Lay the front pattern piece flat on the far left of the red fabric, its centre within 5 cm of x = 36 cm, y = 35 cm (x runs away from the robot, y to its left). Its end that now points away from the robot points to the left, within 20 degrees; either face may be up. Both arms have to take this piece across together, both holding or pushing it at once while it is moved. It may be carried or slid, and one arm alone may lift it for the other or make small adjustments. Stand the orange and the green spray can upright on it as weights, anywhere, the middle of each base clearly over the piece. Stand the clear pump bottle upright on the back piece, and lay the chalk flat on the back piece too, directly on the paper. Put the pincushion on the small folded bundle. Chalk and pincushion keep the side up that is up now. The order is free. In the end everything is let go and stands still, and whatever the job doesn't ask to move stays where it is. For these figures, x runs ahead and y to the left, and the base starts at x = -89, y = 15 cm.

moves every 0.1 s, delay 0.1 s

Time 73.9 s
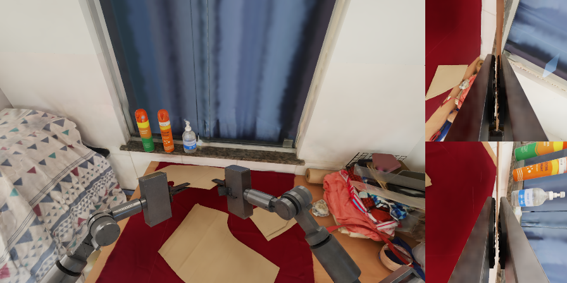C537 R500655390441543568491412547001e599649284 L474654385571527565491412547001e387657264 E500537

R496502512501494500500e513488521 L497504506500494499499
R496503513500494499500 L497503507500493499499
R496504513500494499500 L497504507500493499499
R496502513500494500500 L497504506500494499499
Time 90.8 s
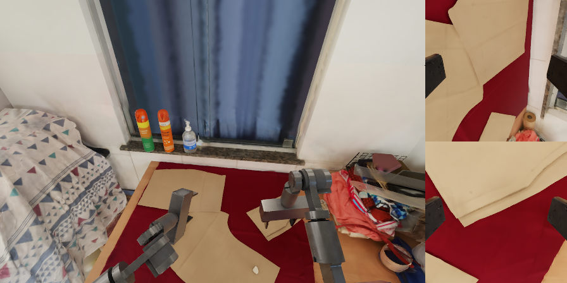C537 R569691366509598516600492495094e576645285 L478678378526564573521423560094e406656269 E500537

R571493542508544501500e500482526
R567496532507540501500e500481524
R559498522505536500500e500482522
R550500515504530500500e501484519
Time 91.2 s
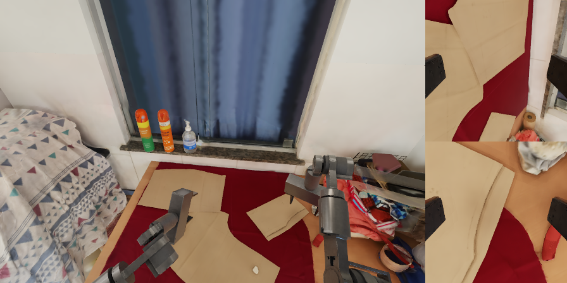C537 R599689382519597517576496435094e576638296 L478678378526564573521423560094e406656269 E500537

R539501511504524500500e501487515
R526501506503517500500e501490511
R514501503501509500500e501494507
R505500501500503501500e501497503
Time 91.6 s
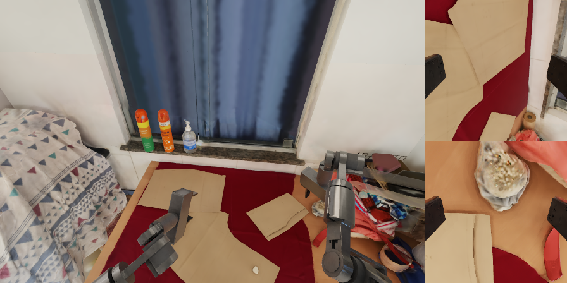C537 R613690386524596514551500414094e576633301 L478678378526564573521423560094e406656269 E500537

hold
hold
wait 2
R504503502500506500500
R509507504500511500500
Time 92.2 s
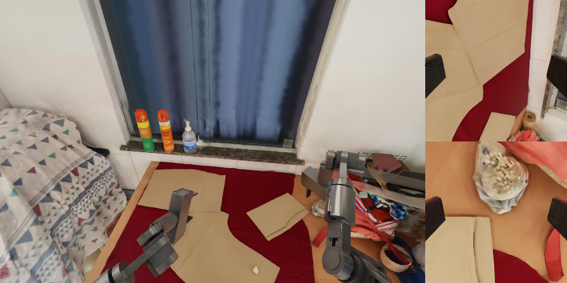C537 R614690386524596513548500413094e577632303 L478678378526564573521423560094e406656269 E500537

R507505504500507500500
R508505504500508499500
R510507504500511500500
R507505503500507500500
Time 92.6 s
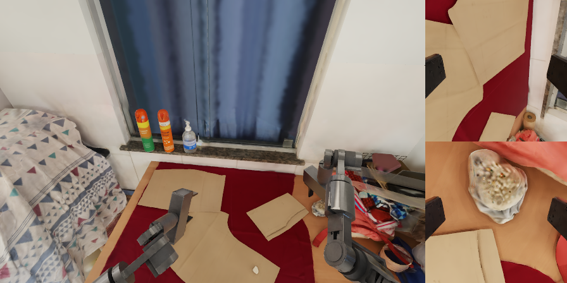C537 R617693388526596510535500406094e578629305 L478678378526564573521423560094e406656269 E500537

R505507502
R504511501
R503511501
R503510501
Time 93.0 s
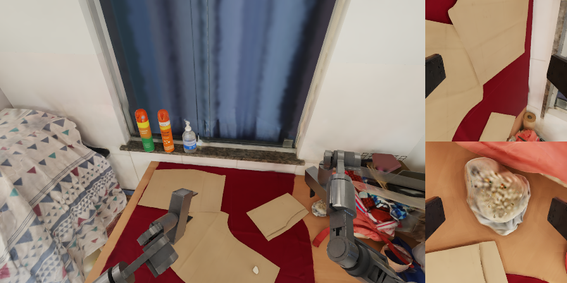C537 R620696389527596509532500405094e581629307 L478678378526564573521423560094e406656269 E500537

R503509501
R502508500e508503499
R502507500
R503508500
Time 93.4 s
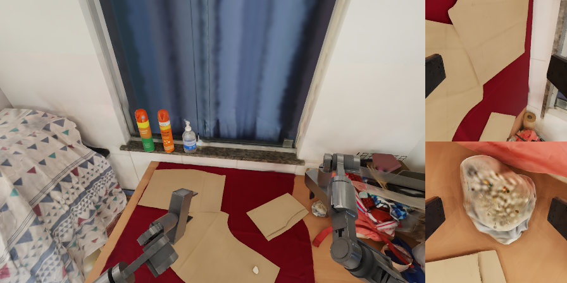C537 R621701389526596509531500405094e583629307 L478678378526564573521423560094e406656269 E500537

R503508501
R503507501
R502507501
R502507500
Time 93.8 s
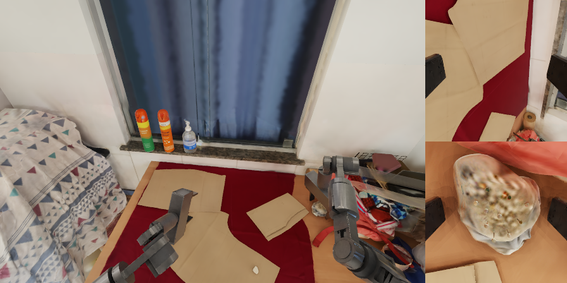C537 R622704390527596509532500405094e584630307 L478678378526564573521423560094e406656269 E500537

R501503500500501500494
R500501500500501500494
R500500500500500500489
R500500500500500500489
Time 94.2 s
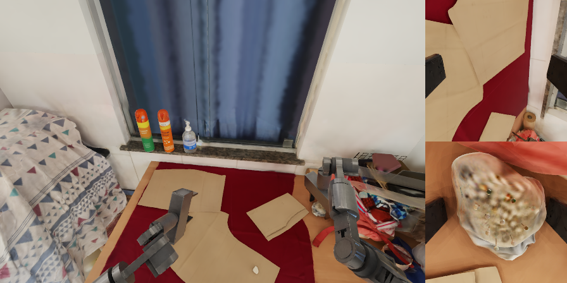C537 R622705390527596509531500405087e585630307 L478678378526564573521423560094e406656269 E500537

R500500500500500500489
R500500500500500500489
R500500500500500500489
R500500500500500500489
